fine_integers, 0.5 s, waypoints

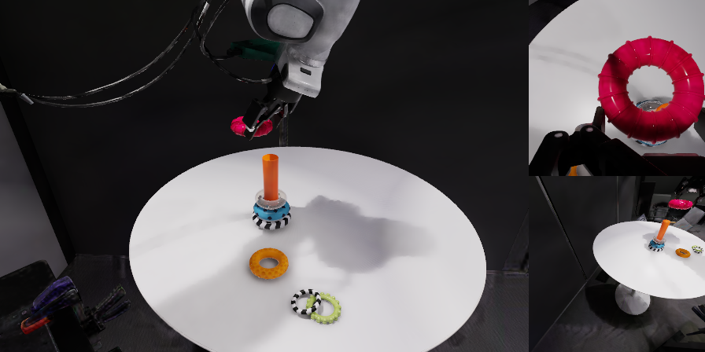R 643 13 272, -8 51 -86, 99 12 -2, 84. Camera 175 -494 537, 60 64 -48, 72 -69 -2
64277,1306,27167,-17895,-19994,-4724,8359

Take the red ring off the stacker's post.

50324,4443,10634,-17637,-20603,-4762,6334
